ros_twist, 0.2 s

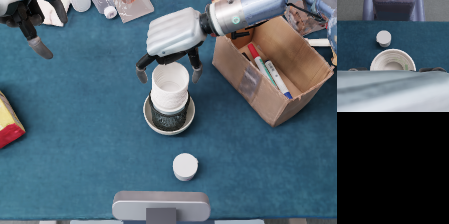R 374 0 195, -51 -2 -86, -5 100 1, 88, tips -18 77 134, -30 155 143, -34 76 91, -46 75 79, -60 76 58. L 403 212 283, -23 -63 -74, 97 -7 -24, 85, tips 6 77 133, 18 154 138, 25 79 87, 42 76 78, 55 79 64. Camera -7 -5 859, 42 1 -91, 4 -100 1

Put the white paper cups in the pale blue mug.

right_twist: {linear: {x: 0.005, y: -0.002, z: 0.001}, angular: {x: -0.01, y: 0.01, z: 0.02}}
right_gripper: {position: 0.097}
right_thumb: {thumb_x: -0.001, thumb_y: -0.005, thumb_z: 0.003}
right_index: {index_x: 0.001, index_y: 0.005, index_z: -0.001}
right_middle: {middle_x: 0.000, middle_y: 0.000, middle_z: 0.000}
right_ring: {ring_x: 0.000, ring_y: 0.000, ring_z: 0.000}
right_little: {little_x: 0.000, little_y: 0.000, little_z: 0.000}
left_twist: {linear: {x: 0.000, y: 0.000, z: 0.000}, angular: {x: 0.00, y: 0.00, z: 0.00}}
left_gripper: {position: 0.092}
left_thumb: {thumb_x: 0.000, thumb_y: 0.000, thumb_z: 0.000}
left_index: {index_x: 0.000, index_y: 0.000, index_z: 0.000}
left_middle: {middle_x: 0.000, middle_y: 0.000, middle_z: 0.000}
left_ring: {ring_x: 0.000, ring_y: 0.000, ring_z: 0.000}
left_little: {little_x: 0.000, little_y: 0.000, little_z: 0.000}
